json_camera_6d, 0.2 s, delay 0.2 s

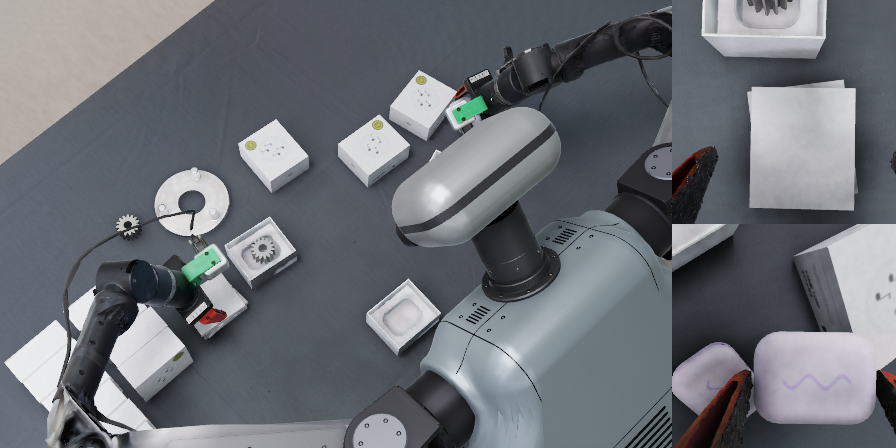R 245 -205 1557, -34 17 93, -44 -90 0, 62. L -220 118 1400, 34 16 93, 60 72 -35, 91. Camera 1390, 0 -43 -90
{"right": {"position": [0.245, -0.205, 1.557], "rotation": [-0.830, 0.411, -0.376, -0.444, -0.896, 0.000], "gripper": 0.062}, "left": {"position": [-0.220, 0.118, 1.400], "rotation": [0.723, -0.674, -0.153, 0.599, 0.722, -0.347], "gripper": 0.091}}

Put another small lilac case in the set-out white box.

{"right": {"position": [0.225, -0.193, 1.539], "rotation": [-0.793, 0.464, -0.395, -0.514, -0.858, 0.024], "gripper": 0.020}, "left": {"position": [-0.220, 0.118, 1.400], "rotation": [0.723, -0.674, -0.153, 0.599, 0.721, -0.347], "gripper": 0.092}}
